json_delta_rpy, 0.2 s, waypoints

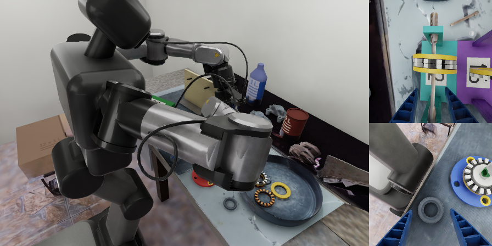R 192 -125 43, -29 50 -82, 86 50 0, 54. L 461 -120 84, 6 -42 -90, -99 12 -12, 37. Camera -111 -650 659, 42 67 -62, 84 -54 0

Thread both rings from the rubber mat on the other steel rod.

{"right": {"position": {"x": -0.1, "y": 0.0, "z": 0.1}, "rotation": {"roll": 0.4, "pitch": 0.0, "yaw": -0.3}}, "left": {"position": {"x": 2.3, "y": 15.4, "z": -4.7}, "rotation": {"roll": 2.7, "pitch": 2.3, "yaw": 2.0}, "grip": 0.39}}
